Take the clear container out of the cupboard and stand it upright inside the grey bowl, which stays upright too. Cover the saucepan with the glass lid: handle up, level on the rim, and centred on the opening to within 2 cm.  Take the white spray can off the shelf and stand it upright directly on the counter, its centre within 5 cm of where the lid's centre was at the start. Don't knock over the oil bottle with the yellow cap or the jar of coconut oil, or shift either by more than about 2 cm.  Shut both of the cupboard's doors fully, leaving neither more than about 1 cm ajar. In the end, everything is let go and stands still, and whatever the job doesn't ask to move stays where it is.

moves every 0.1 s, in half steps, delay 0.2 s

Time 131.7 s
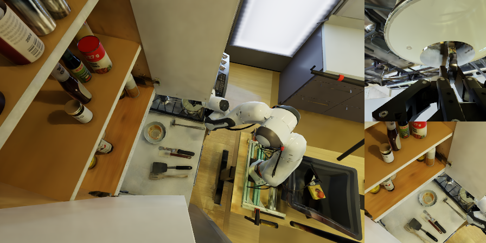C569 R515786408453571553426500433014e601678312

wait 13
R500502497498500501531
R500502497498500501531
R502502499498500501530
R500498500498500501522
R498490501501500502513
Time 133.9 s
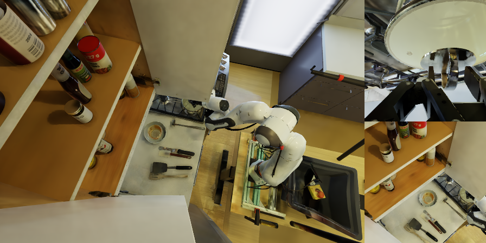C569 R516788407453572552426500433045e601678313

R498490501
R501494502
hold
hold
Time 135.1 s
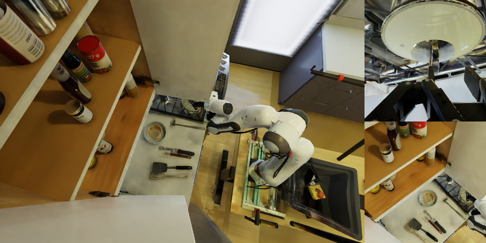C569 R516780396450570551428500431045e606672304

R415480329495466491500
R416482336495466491500
R416466349496470493500
R417452356498472494500
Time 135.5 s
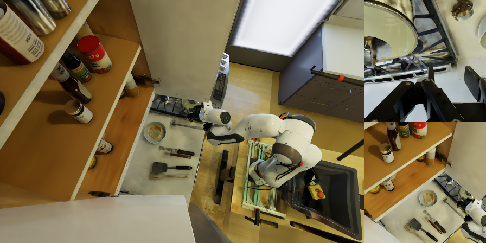C569 R503775371444572541441500419045e609668294

R418420374499476496505
R419394388500478497505
R428364414502484499508
R437346435503490500505
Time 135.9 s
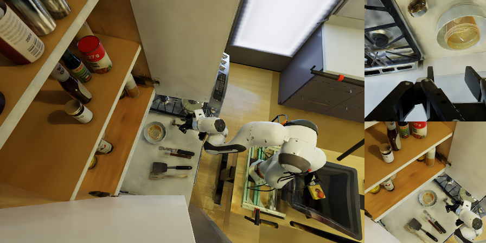C569 R489767349439573531454499411048e611666287

R450334458501496502509
R457328473503498503505
R462326482503500503509
R460328486503502503505
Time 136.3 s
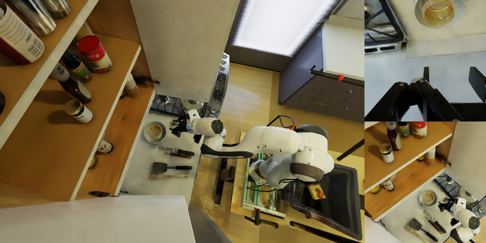C569 R479744339436571529459499409058e618663280

R457330491504504505508
R453332500505506506500
R452334514508510509500
R450336528510514512500
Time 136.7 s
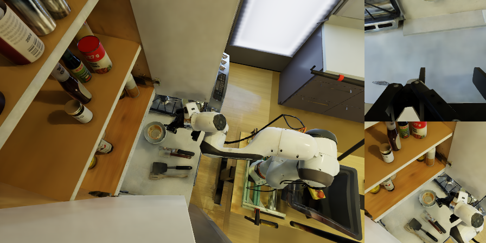C569 R473716336433567530458499409067e623662275

R447336543513520513500
R445338553513522515500
R432348563513522515500
R422360572513520515500
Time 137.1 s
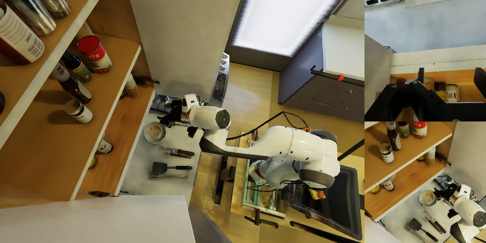C569 R468688337429560537453499412068e623663275

R408396577509516511500
R399426582506512508500
R405458577503508503500
R415478570
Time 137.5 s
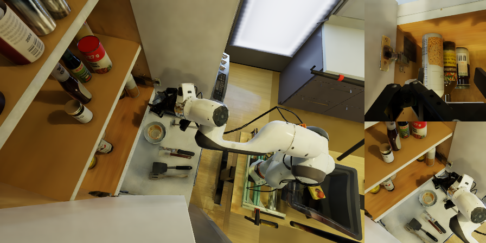C569 R461667343428551547445500416068e616664280

R436492552
R457496535
R473498524
R483500517
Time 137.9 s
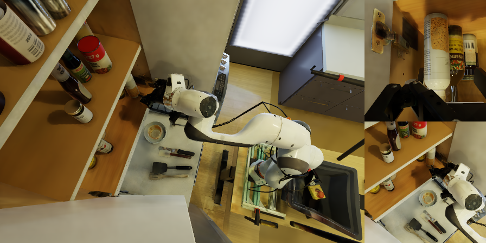C569 R452663350428550548444499417068e606667287

R487502516
R489506514
R489506514
R492506512
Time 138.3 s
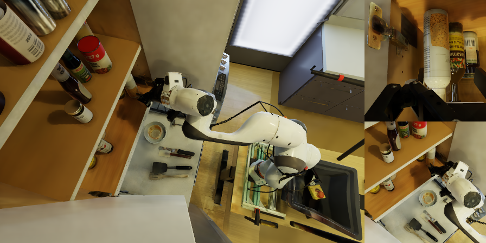C569 R450662351428550549444499417068e604668288

R496502511
R499500506
R504498502
R506498498
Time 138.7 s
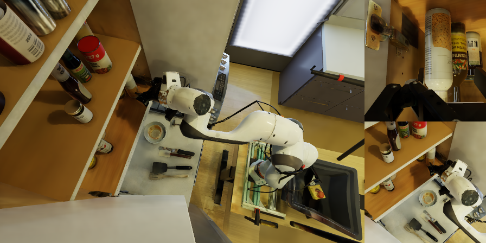C569 R448663353429550549443500418068e602669290

R505500496
R505502496
R506502498
R506502498
R506502498
R506502498
R506502498
R504502499
R504502499
R504504499
R504504499
hold
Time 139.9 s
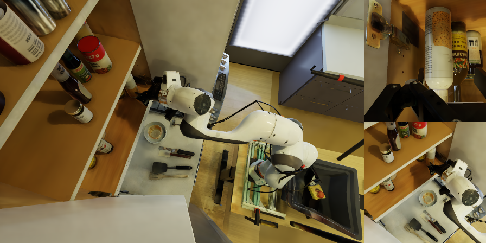C569 R449662353429550549443500418068e602669290

hold
hold
hold
hold
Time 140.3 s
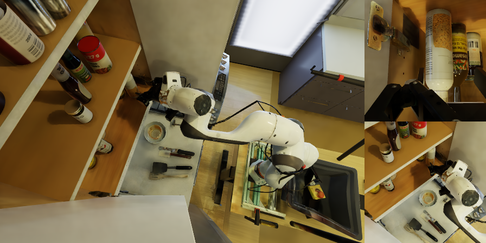C569 R449663352429551549443500418068e602669290

hold
R483500514
R468502524500500503500
R444508543501498504500
R423512555
R422508550
R418512549
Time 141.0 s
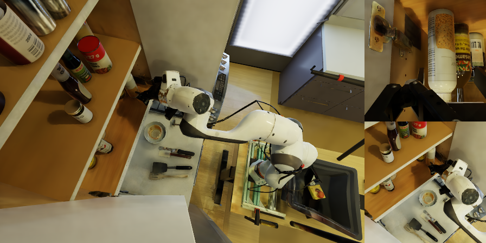C569 R448664355430551550442500418068e601670291

R422510540505496503500
R430510534504498502500
R437508528
R445508524
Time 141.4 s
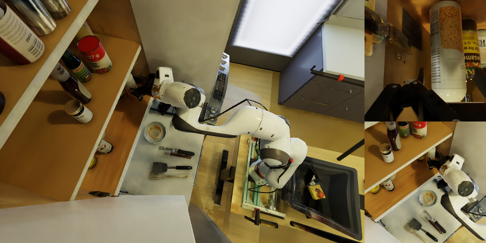C569 R440667361429550549442498418068e593676296

R452506521
R460504520504498499500
R465504518506498498500
R467504517506498498500
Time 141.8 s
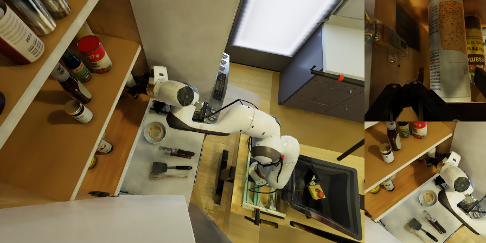C569 R435670364429550549442498419068e586681299

R467506514504498499500
R467506514
R473504511504498499500
R478502508506498498500
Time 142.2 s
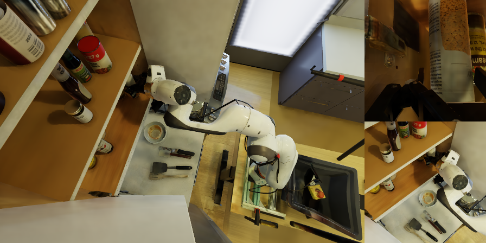C569 R432670366429550549442498419068e583684301

R482500507506498498500
R485500504506498498500
R485500504
R485500504
